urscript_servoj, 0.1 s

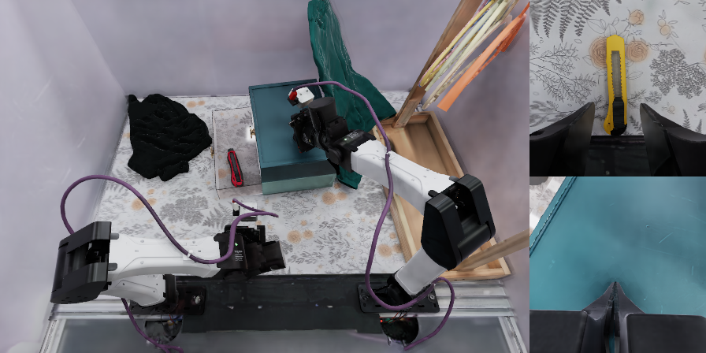R joints 32 95 73 -9 0 0, 412 -51 183, 73 44 -52, 53 -85 2, 0. L joints -80 79 45 -46 -39 -76, 123 89 63, 65 -1 -76, 0 -100 1, 45. Camera -129 21 853, 52 2 -85, -1 -100 -3
servoj([0.5550, 1.6631, 1.2670, -0.1544, 0.0052, -0.0038]) # right
rq_move(255) # right
servoj([-1.3891, 1.3773, 0.7853, -0.8109, -0.6823, -1.3239]) # left
rq_move(120) # left

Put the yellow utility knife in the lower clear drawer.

servoj([0.5563, 1.6808, 1.2510, -0.2191, -0.0019, -0.0019]) # right
servoj([-1.3777, 1.4045, 0.7386, -0.7277, -0.6765, -1.3110]) # left
